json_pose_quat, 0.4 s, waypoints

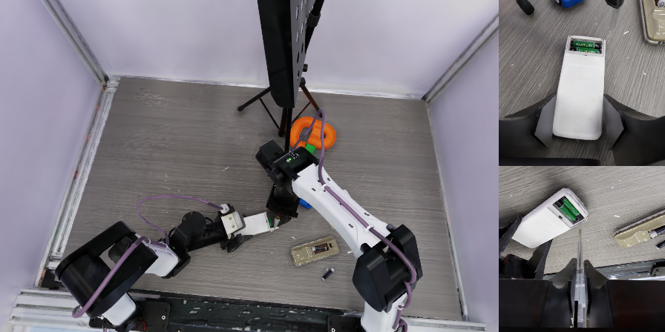R 257 -59 95, -7 0 -100, -27 -96 2, 10. L 248 23 22, 39 -86 -32, -91 -42 2, 56. Camera 61 6 892, 40 2 -92, 7 -100 1
{"right": {"position": [0.257, -0.059, 0.095], "rotation": [0.003, 0.990, -0.139, -0.037], "gripper": 0.010}, "left": {"position": [0.248, 0.023, 0.022], "rotation": [0.319, 0.687, -0.433, 0.489], "gripper": 0.056}}

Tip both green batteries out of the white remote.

{"right": {"position": [0.257, -0.057, 0.096], "rotation": [-0.001, 0.990, -0.139, -0.035], "gripper": 0.000}, "left": {"position": [0.246, 0.023, 0.013], "rotation": [0.318, 0.687, -0.442, 0.481], "gripper": 0.016}}
